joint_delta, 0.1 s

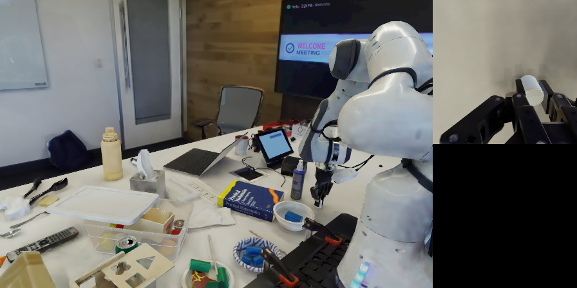R joints -55 58 0 -101 0 159 -49, 490 360 26, -2 -1 -100, -100 10 2, 22. Camera -559 -98 652, 64 69 -33, 74 -67 3

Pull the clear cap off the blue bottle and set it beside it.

R497509500507500514499478
